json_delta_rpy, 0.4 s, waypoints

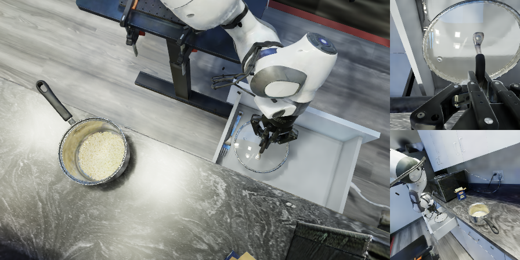R 427 431 5, 42 0 -91, 5 100 2, 13. Camera 653 296 823, -23 -8 -97, -34 94 0

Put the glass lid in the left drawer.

{"arm": {"position": {"x": 36.5, "y": 25.2, "z": -72.8}, "rotation": {"roll": -1.1, "pitch": -0.9, "yaw": -0.5}, "grip": 0.00}}
